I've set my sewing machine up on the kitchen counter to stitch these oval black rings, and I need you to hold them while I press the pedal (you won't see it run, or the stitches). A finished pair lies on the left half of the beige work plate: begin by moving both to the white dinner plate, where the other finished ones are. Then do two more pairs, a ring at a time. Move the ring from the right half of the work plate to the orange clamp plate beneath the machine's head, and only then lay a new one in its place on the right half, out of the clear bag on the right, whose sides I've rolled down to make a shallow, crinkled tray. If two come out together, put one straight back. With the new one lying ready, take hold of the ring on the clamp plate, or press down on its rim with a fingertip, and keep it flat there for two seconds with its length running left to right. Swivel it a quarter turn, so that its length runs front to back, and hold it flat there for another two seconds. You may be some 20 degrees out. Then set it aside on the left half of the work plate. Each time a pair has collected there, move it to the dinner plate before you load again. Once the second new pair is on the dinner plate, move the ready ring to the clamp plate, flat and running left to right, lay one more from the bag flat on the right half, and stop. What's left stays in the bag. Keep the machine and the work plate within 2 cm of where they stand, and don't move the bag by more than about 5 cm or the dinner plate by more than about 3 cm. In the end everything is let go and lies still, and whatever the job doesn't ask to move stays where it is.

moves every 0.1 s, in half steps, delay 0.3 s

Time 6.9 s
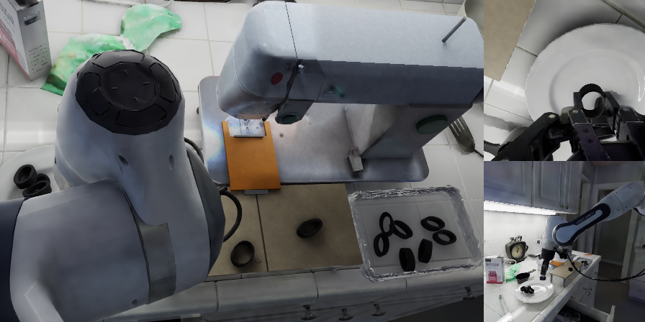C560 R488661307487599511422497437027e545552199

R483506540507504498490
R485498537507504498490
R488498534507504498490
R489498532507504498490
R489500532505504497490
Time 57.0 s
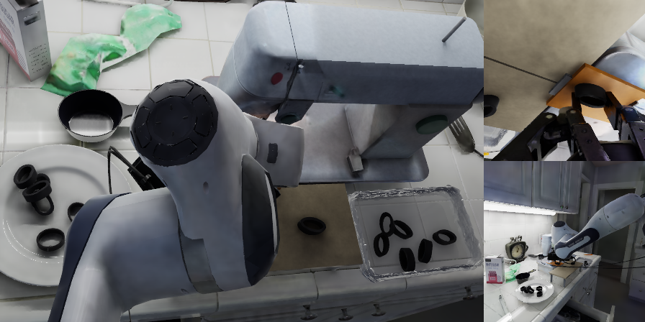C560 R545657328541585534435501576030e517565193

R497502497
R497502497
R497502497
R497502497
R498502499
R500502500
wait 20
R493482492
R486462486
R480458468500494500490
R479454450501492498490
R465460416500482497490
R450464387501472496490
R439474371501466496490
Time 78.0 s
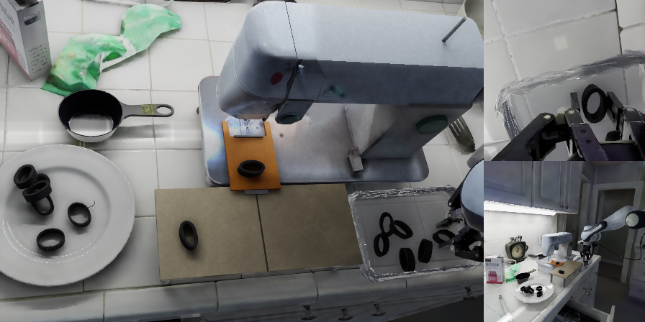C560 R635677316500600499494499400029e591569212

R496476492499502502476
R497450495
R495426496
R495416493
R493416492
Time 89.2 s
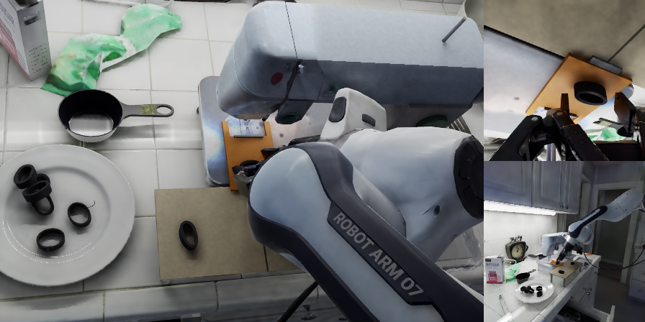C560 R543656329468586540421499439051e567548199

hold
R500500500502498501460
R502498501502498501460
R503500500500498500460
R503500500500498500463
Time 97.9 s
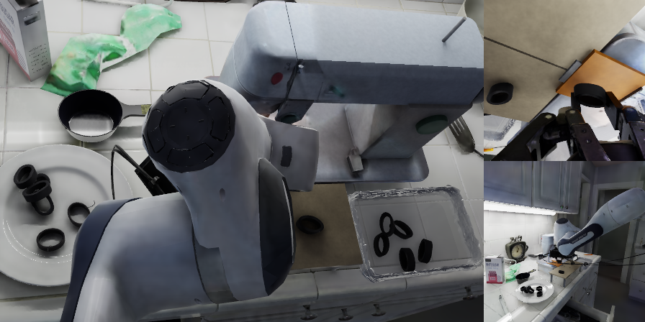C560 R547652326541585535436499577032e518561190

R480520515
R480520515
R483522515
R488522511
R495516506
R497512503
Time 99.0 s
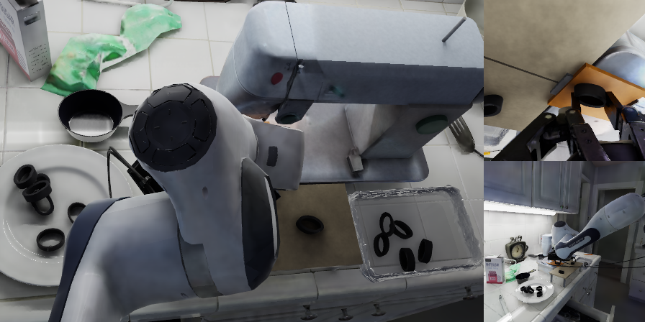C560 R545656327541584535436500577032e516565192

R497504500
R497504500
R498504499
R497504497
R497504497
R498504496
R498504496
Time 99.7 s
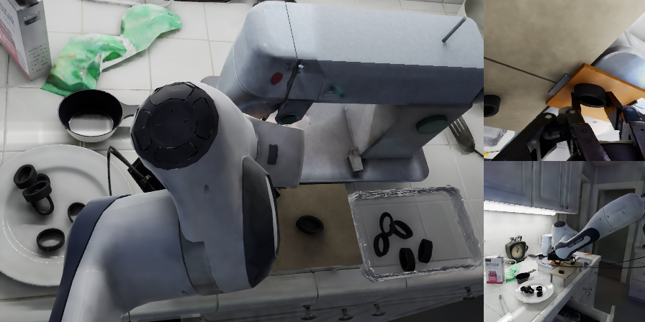C560 R545656328541585535435500576031e517565193

R498504496
R498504496
R498504496
R498502496
R498502496
R498502496
R498502496
R500502497
R500502500
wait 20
R492482494
R486462486
R482456465498496499490
R486452447501490498490
R488458413503480497490
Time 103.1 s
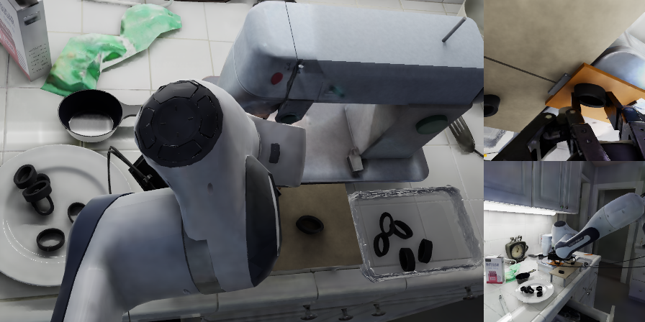C560 R544656328540585534435500576031e517564192

R491464387503472497490
R494482393503472497490
R499498406504476498490
R509504441504484498490
R520502472504492498490
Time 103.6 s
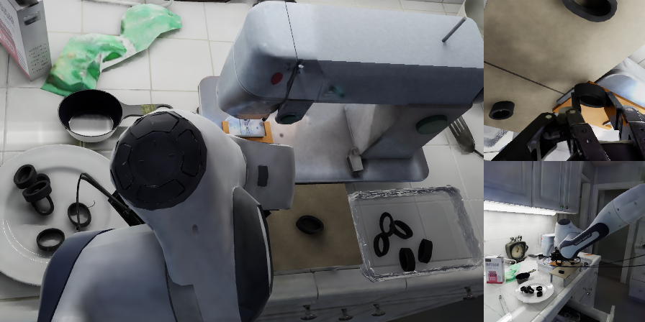C560 R538654318536586537428501570031e516557184

R523490493505496497490
R522484505505496497490
R522484505505498497490
R522484505505498497490
R522484505505498497490
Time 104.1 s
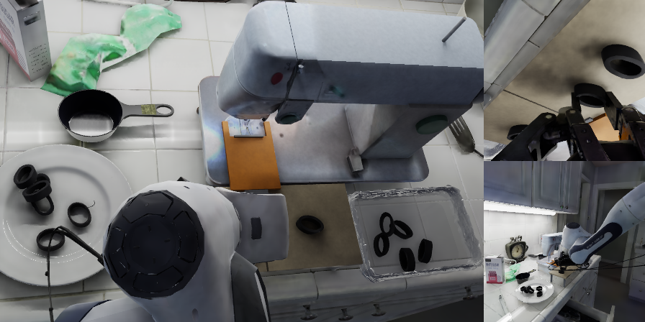C560 R536658308533586538423501564031e517552177

R522484505505498497490
R522488505505498497490
R522490505505498497490
R520494504
R519496502
R519496502503500497514
R519496502503500497513
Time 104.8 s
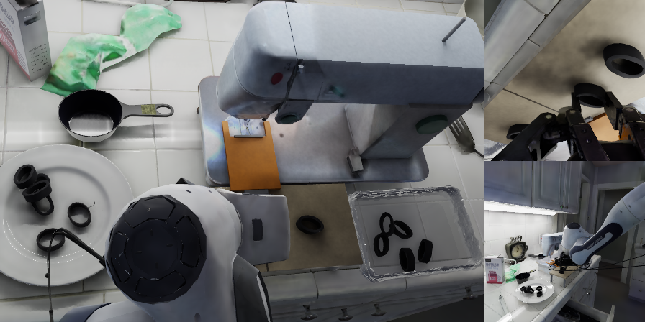C560 R536658308533586539423500564031e517552177

R519496502503500497513
R517494504503500497507
R514488508
R511486509
R508488506
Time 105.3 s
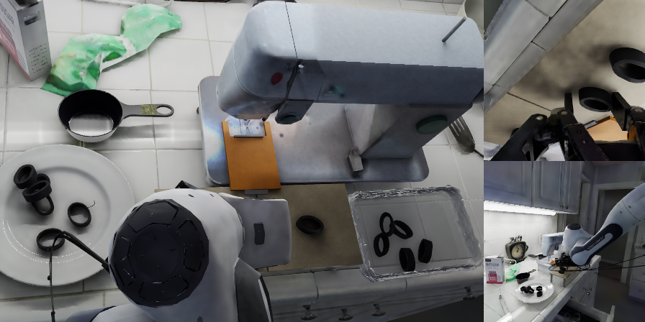C560 R537659307533586539423501564044e517552177

R503490505
R502492501
R498494499
R497496497
R497498497
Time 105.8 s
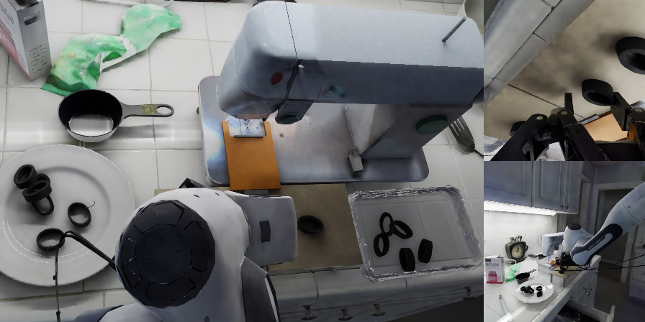C560 R539658308534585540423501563044e518552178

R497498497
hold
hold
hold
hold
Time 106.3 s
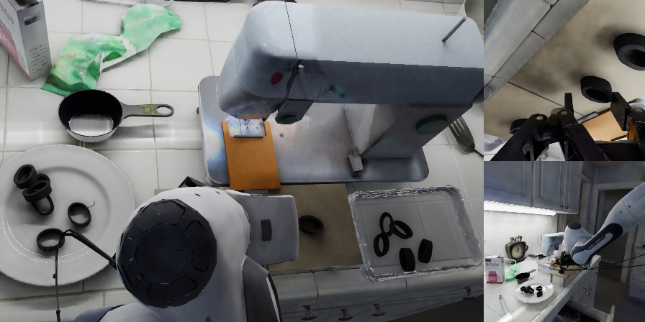C560 R539657309534585541423500563044e518551177

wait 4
R500480500
R500460500
R487456494492482504500
R474460487482464506500
R459474480468438510500
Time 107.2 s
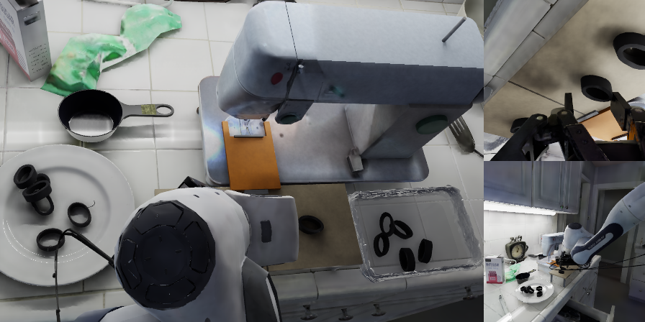C560 R539656309534585541423500564044e519551177

R449486474457420514500
R442490474453408516500
R439484477454404519500
R437484483459412519500
R436494484465422518500
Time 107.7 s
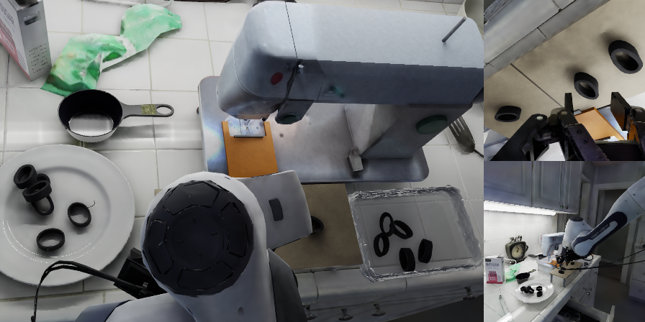C560 R534653306522591536408506540044e528544177

R449510493477448512500
R464526500487468507500
R478528505492484504500
R487526507493490502500
R491522511495494503500
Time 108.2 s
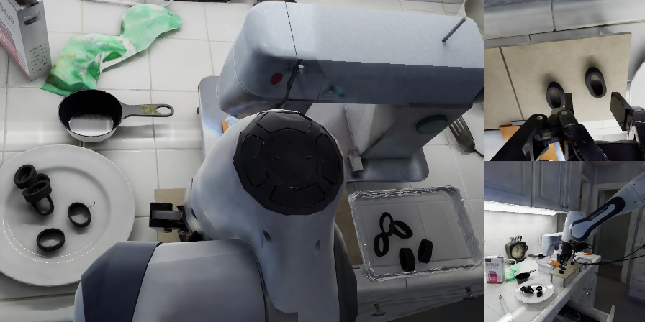C560 R525650301500598520400502494044e542539180

R494520513496496502500
R494518513
R494518513
R494516513
R498512512
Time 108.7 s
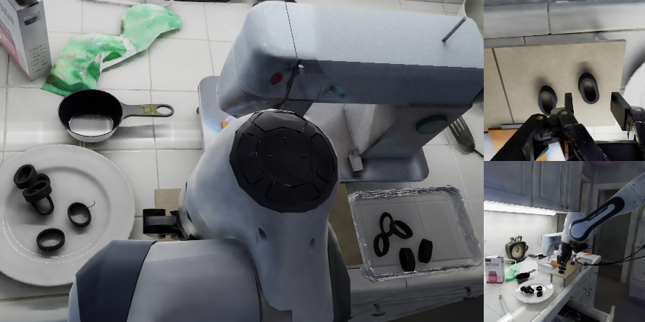C560 R524651300499598518401501489044e542539181

R498506509
hold
hold
R500496497
R501496496
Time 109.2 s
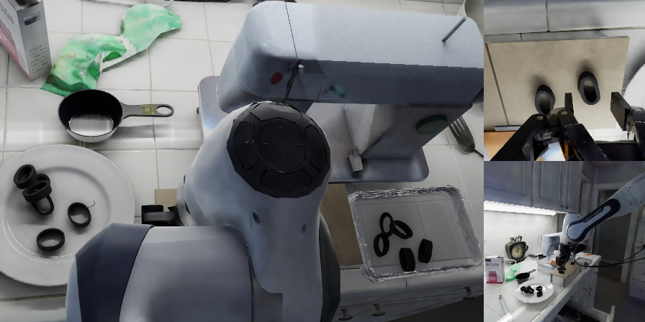C560 R523654302499599517401501488044e540541183

R501498496
R501498496
R501498496
R501498496
R501498496
R501498496
R502510494
R502522494499498502500
R502530494
R503532497
R502528501
R501524506
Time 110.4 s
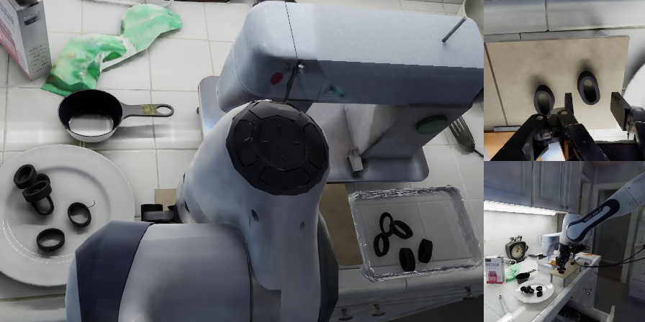C560 R523655302498599516401500488044e540542184

R499518507
R501516508
R501514508506498499500
R502512510506498499500
R502512510506498499460
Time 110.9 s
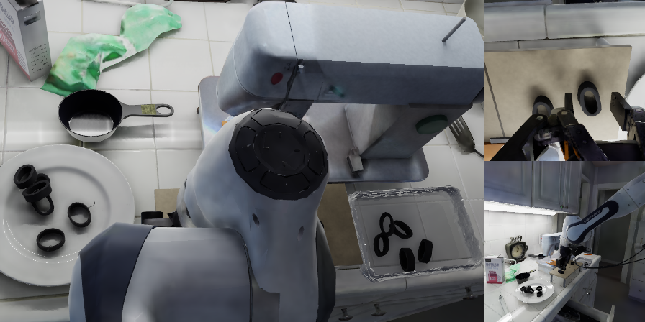C560 R523657301497599515401499488044e540542184

R501512508504500498460
R501508506503500500460
R499506504501500498470
R499502502501500498479
R499502502500500500479
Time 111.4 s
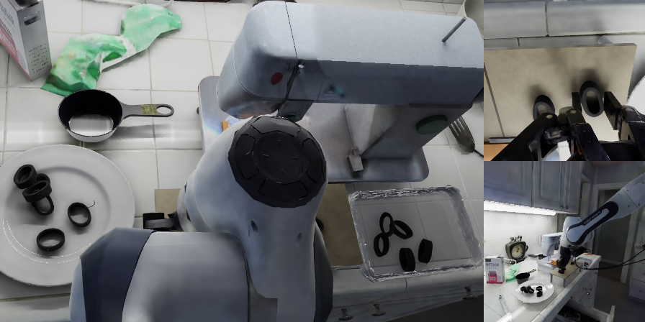C560 R523658301497599516401500487026e540542185

R500502500500500500479
R500482500
R500462500
R488450506500504500490
R477440510500508500490
R438444522498522499490
R404454536497534497490
R373466552497542495490
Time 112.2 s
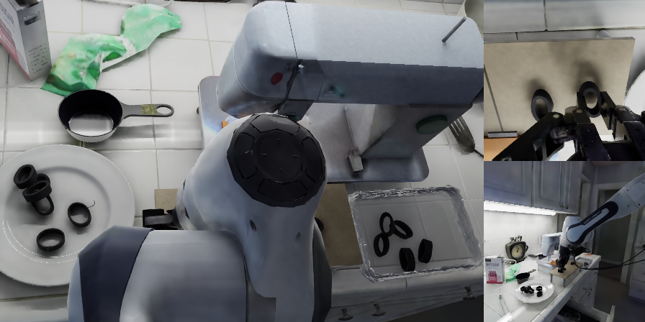C560 R522657303497598518401499487021e539543185

R356482567496548492490
R357520575495552491490
R362552579495552491490
R393586568496550492490
R419606558496546492490
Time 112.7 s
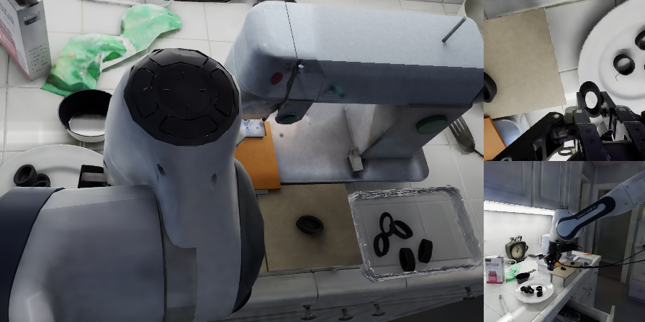C560 R502649309497598518400496506021e532548187

R451594545498536493490
R470570535498528496490
R480536525497518497490
R483512517498512499490
R488496511498510499490
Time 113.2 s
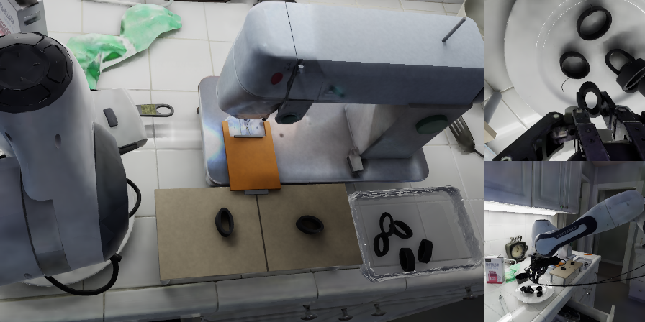C560 R484667317504598517405499530021e519567197

R491492505497508500490
R492492501496508499490
R493494499496508499490
R494494498496508499490
R494494498496506499490
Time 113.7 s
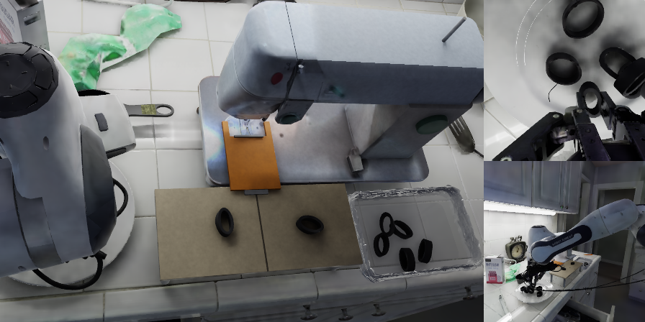C560 R483672320505598518406499534021e518574200

R495494496496506499514
R497492497497506497510
R496492499497506497510
R496490499497506497500
R496490499497506497500
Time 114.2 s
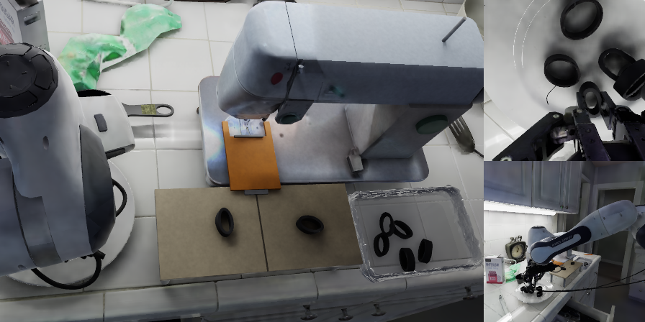C560 R482673320505598517406499534024e518575201

R497488497497506497500
R497488497496506499500
R498488499498506499500
R500492500
hold
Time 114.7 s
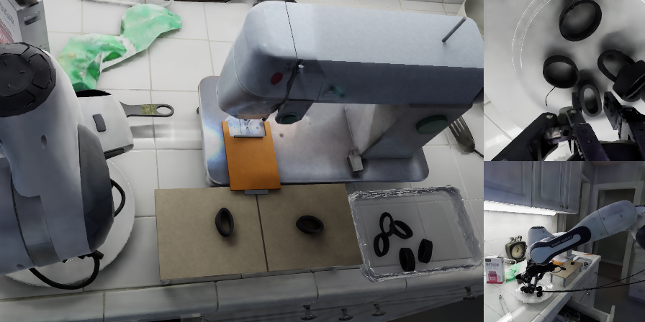C560 R482673320506598517406499535030e518575201

hold
R504502501
R504500501
R504500501
R504498501
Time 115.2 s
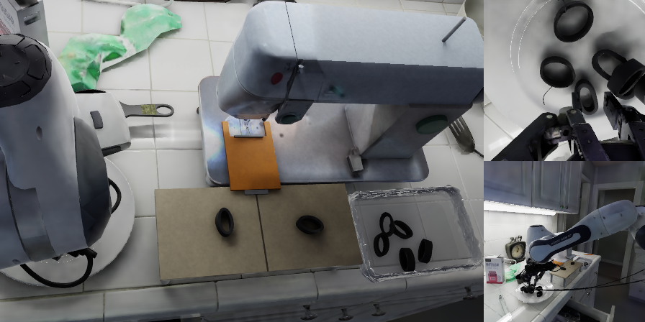C560 R481672320506599516407499537030e518575201

hold
hold
hold
hold
hold
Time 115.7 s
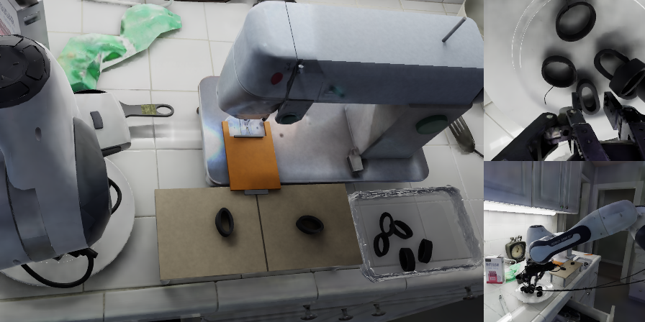C560 R482672320506599516407500537030e518575201

hold
R498480499
R498460499
R508440496500496500511
R517428488497494500511
R547402476496486502509
R573382467496476502500
R618402449493468502500
R652430430492464504500
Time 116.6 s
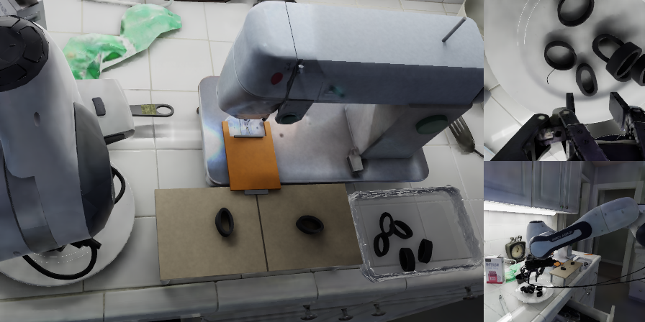C560 R483665322507598518407500537041e519572200

R673468416492462504500
R678494413495460506500
R667510411495460506500
R653512413497462507500
R613512424499468507500
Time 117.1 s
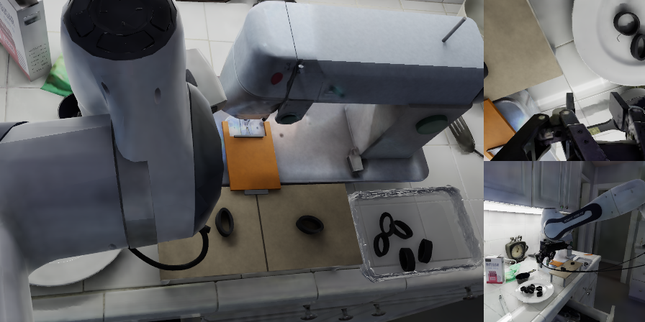C560 R508649320507598518403503522041e529556195

R580512436499474507500
R537514451501482506500
R510516465502486507500
R494512475503488505500
R491508482503490505500
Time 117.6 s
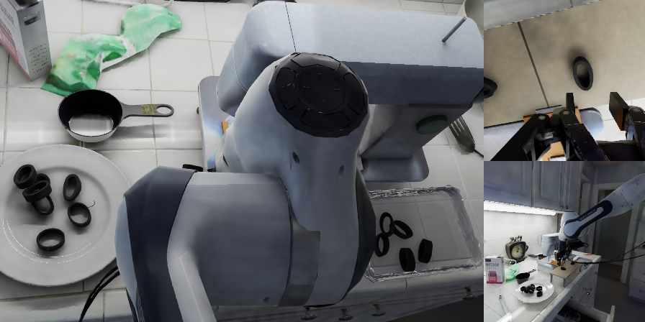C560 R535652311504599516400502507041e541545189

R490502484503492505500
R492498488503492505500
R492496488503492505500
R492496488502492504500
R493496487502494504500
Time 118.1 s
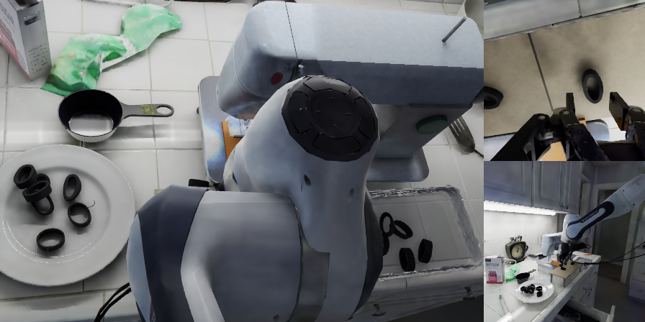C560 R536654308503599516400502505041e542543188

R496496489
R499498494
hold
hold
R500502503
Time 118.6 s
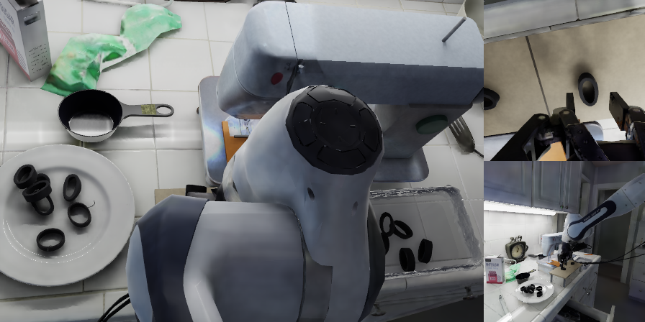C560 R535653307501598517400501502041e543542187

R499504504
R499502504
R499502504
R500502503
R500502503
R500502503
R499504507500476500500
R498504509500452500500
R499514507500458500500
R499522507499474502500
R498524506499488502500
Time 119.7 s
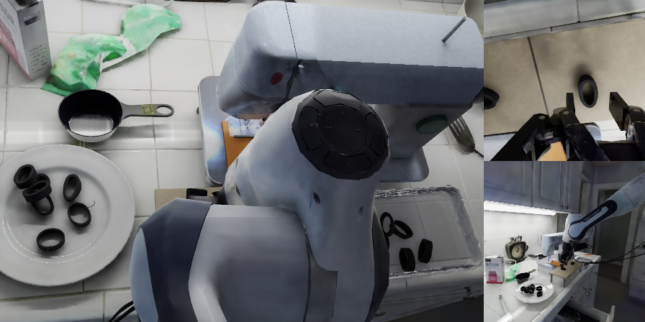C560 R535654306500598517400500495041e544542187

R495528506500494503500
R495524506
R496518505
R497512503
R497508503
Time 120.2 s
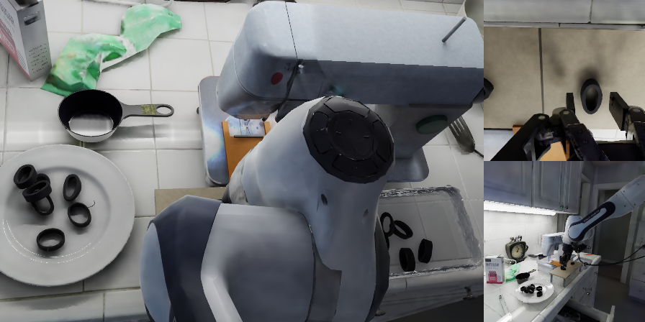C560 R536656307497599517402500481041e546542188

R497506503
R497504503
R499504502500500500460
R499504502500500500460
R499502502500500500461
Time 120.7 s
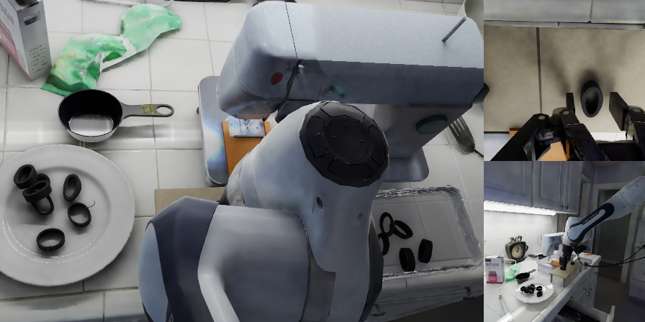C560 R535658307496599517402500481041e545543189

R499502502500500500472
R499500502500500500478
R499500502500500500478
R500480503500500500478
R500460503
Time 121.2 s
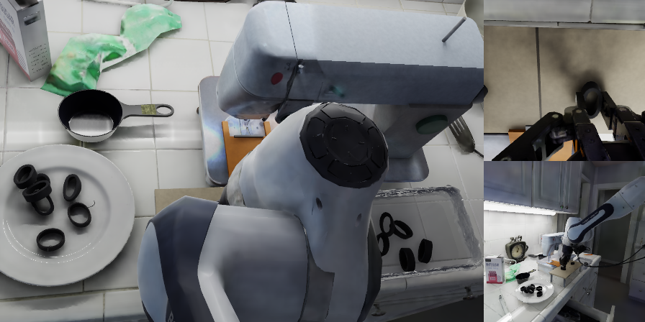C560 R535659307496598517402499481021e545543189

R486450499
R475442493
R429450476
R388460466495504496490
R353470459495508496490
R335478456495510493490
R336498458495510493490
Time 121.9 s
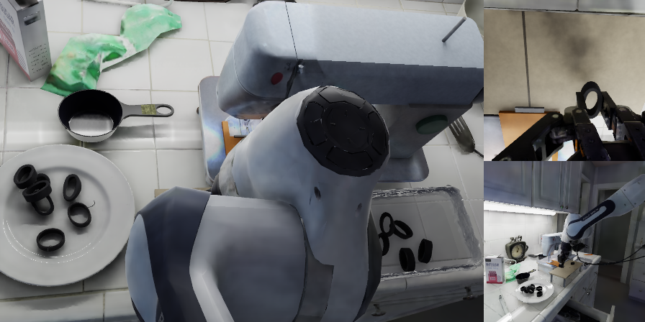C560 R531654309494598519402498479021e545542188

R346516465496510492490
R384556478496512492490
R416590489498512490490
R455592502499510492490
R476580511501510493490
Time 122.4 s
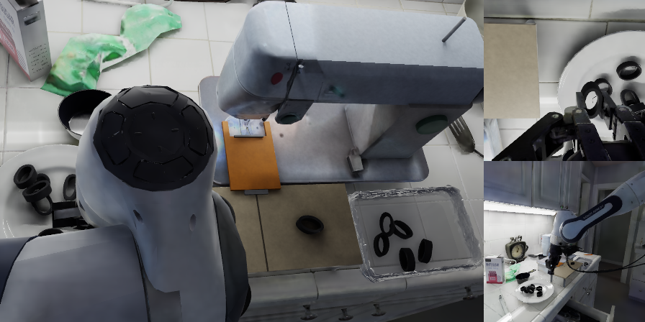C560 R496652300493598518402496481021e536544184

R487552513501508496490
R488528511501508498490
R491510511501508498490
R494502508500508500490
R497500507500508500490
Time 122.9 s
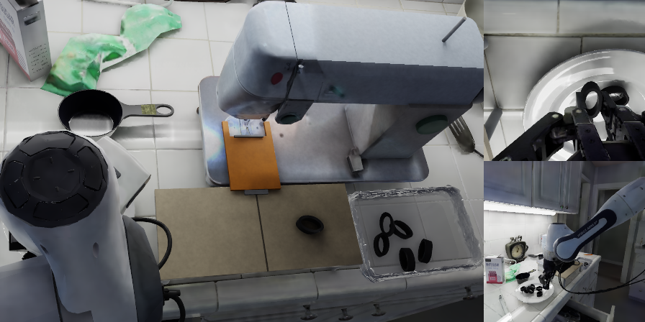C560 R487668298497599516402500482021e528551188

R498502506500506500490
R498502506500506500490
R496504505500506500490
R495502506500506500514
R495500506500506500510
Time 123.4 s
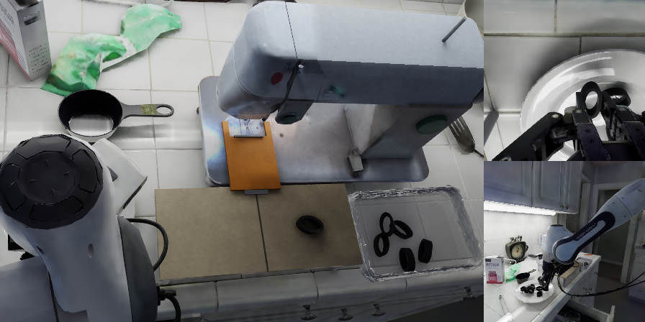C560 R486669298497599516401500483021e528552189

R497498507500506500510
R498498506502506501500
R498498506500506500500
R497498503
hold
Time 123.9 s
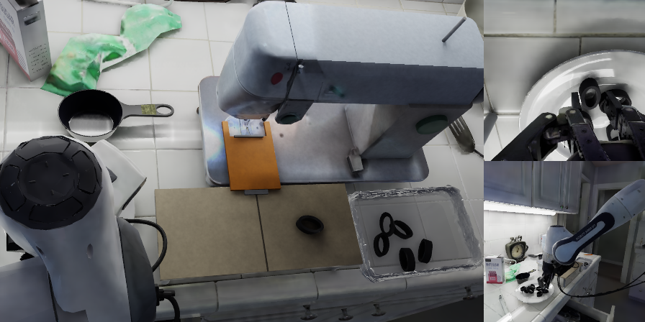C560 R486670299497599516401500483031e527552190

hold
hold
hold
R504500498
R504498498
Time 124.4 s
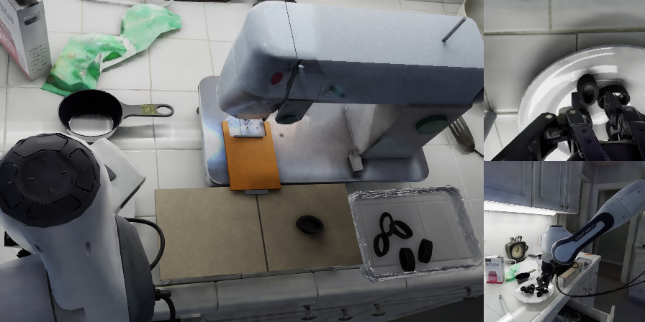C560 R486670299497598517401499486031e527553190

R503498497
hold
hold
hold
hold
